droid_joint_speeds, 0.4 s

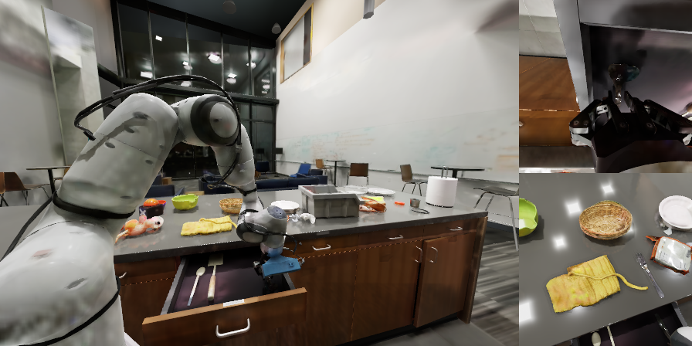R joints -24 30 10 -132 52 167 -107, 511 -127 -94, 23 20 -95, -66 75 0, 30. Camera -83 -387 436, 89 44 -13, 44 -90 -1

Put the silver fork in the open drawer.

[0.00, -0.02, 0.00, -0.01, -0.01, -0.01, 0.02, 0.65]
